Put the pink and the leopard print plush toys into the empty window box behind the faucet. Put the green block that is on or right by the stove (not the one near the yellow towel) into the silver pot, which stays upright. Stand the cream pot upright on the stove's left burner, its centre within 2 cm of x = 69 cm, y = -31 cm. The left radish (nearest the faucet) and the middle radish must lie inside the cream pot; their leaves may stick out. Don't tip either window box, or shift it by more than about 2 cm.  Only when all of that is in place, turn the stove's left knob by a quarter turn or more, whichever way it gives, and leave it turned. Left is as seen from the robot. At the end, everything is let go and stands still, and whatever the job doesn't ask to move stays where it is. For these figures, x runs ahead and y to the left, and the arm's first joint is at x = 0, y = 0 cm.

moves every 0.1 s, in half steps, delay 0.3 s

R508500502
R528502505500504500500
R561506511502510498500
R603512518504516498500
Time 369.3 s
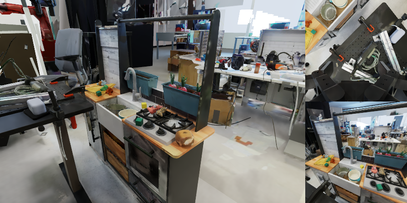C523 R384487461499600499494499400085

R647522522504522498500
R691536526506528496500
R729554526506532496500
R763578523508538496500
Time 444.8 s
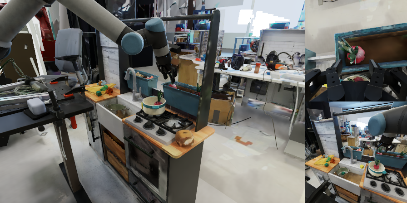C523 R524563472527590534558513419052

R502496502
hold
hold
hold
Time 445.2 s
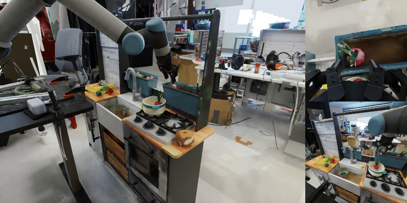C523 R525563473528590534557513419052

hold
R502512502
R504522506
R506534508
R508540512
R511544514
R508538512
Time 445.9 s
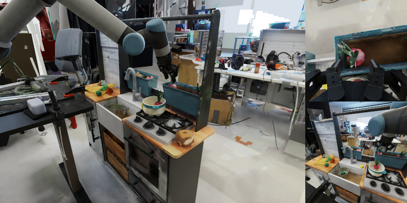C523 R525564473528590534557513419052

R510538512
R513538513
R513542513
R515544515
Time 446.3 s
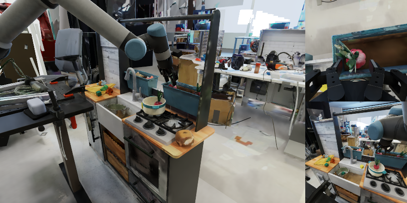C523 R526569474528590534557513419052

R513538513
R510528510500500498460
R506518506500500498460
R504510504500502498460
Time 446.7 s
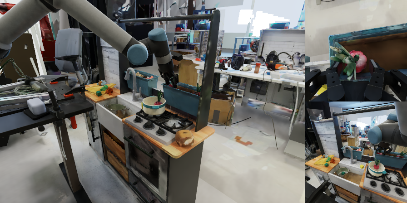C523 R528573476528590534557513419052

R502506502
R502504502500502500460
R500504500500500500460
R500504500500500500460
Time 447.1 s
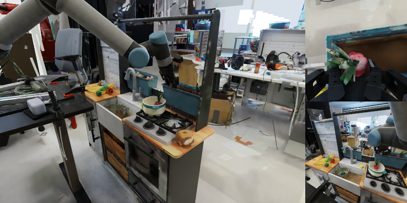C523 R529576477528590534557512419043

R498504500
R498504500
R498504500
R498504500
R498472500
R498440500
R490404494502492502490
R482372491506484502490
R467376483510470502490
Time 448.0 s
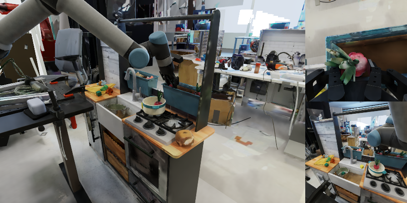C523 R529575477529590534557512419043

R455388476514460501490
R453412474514458499490
R455430474514460499490
R467450479512470499490
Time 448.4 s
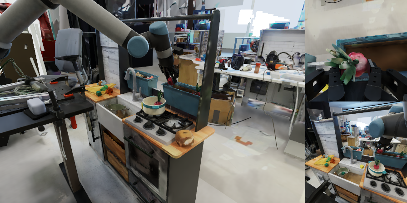C523 R527564476525589537562514423043

R479464485508482500490
R490476488504490500490
R496482492
R498486494
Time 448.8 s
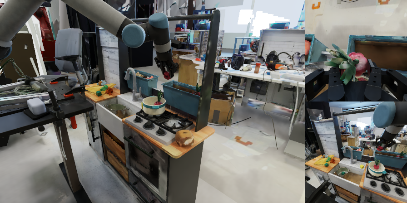C523 R522557474518587545573519435043

R500486494
R500488496
R500490496
R500494498
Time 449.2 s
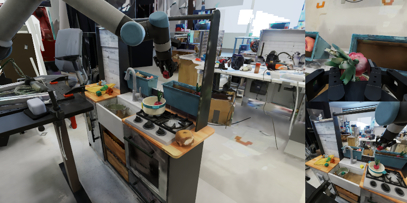C523 R521555473516587547575520437043

hold
hold
hold
hold
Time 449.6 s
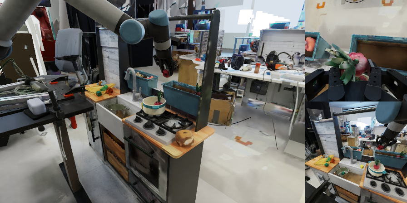C523 R521554473517587547575519437043

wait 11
R490520492494502502490
R459562470480508505490
R417614437460514510490
R378650407443520514490
R357654390435522515490
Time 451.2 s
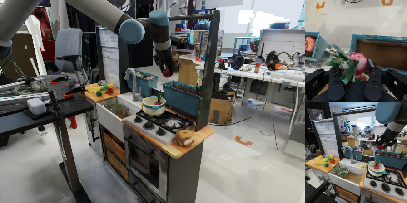C523 R520554472517587546575519437043

R368624400440520511490
R403582426458514508490
R440542452474508503490
R469516475486504501490
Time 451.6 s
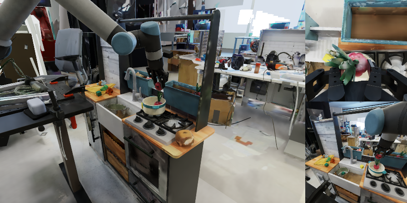C523 R508571463514595527570510429043

R486502489494502500490
R494494494
R498492498
R500492500
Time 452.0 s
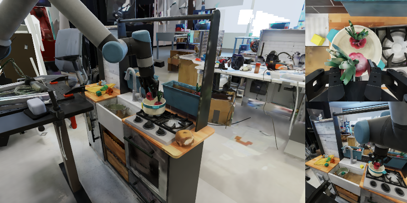C523 R499580456513598513566501425043

R502492500
R502494500
hold
hold
